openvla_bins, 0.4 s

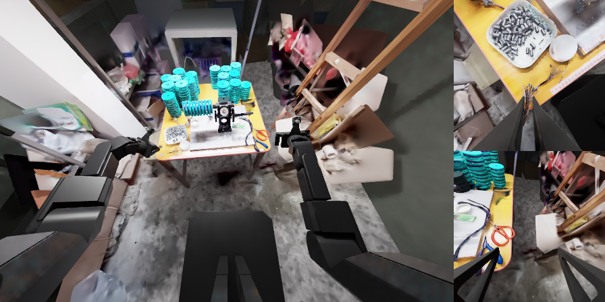R 303 -87 635, 11 -47 88, 99 -5 -15, 99. L -376 -11 682, 24 8 97, 87 43 -25, 13. Base. Camera 648, 0 -50 -87

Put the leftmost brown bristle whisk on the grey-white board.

128 128 128 128 128 128 254 124 130 127 127 127 128 0 128 128 128
